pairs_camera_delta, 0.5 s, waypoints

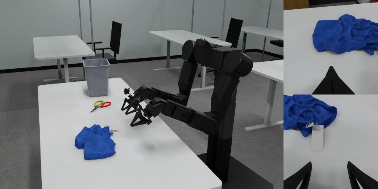R -101 99 1758, -71 70 -9, -42 -31 85, 63. L -47 155 1501, -79 61 -2, -26 -30 92, 0. Base. Camera 788, 0 -94 -34

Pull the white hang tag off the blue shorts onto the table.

R: position x=-42 y=+37 z=-61 rotation rx=+4.0 ry=+4.1 rz=-10.1 grip=+1 | L: position x=-141 y=-1 z=+52 rotation rx=+4.5 ry=+12.9 rz=-6.5 | base forward=+0 left=+0 turn_left=+0.0
